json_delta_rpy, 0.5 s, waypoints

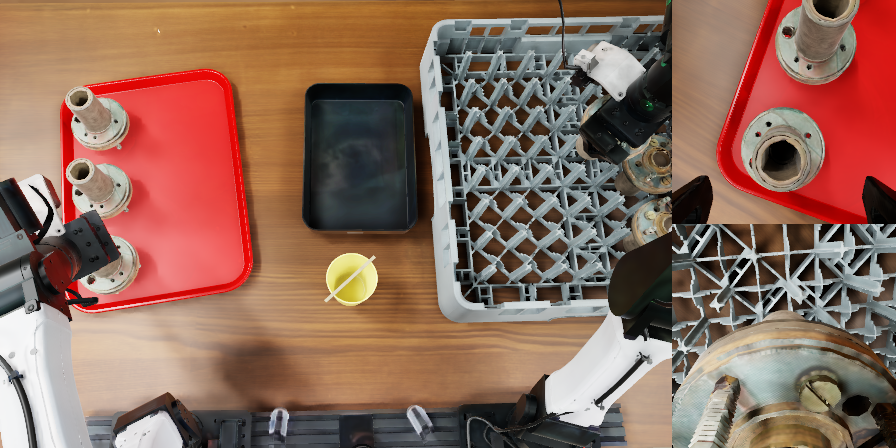R 394 -366 206, 12 -4 -99, 66 -74 11, 93. L 250 373 181, 44 22 -87, 45 -90 0, 76. Camera 42 30 909, 30 -1 -95, -3 -100 0

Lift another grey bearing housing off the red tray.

{"right": {"position": {"x": -10.1, "y": -1.4, "z": -6.9}, "rotation": {"roll": 0.2, "pitch": 3.7, "yaw": 0.5}, "grip": 0.55}, "left": {"position": {"x": 0.0, "y": -0.2, "z": 0.0}}}
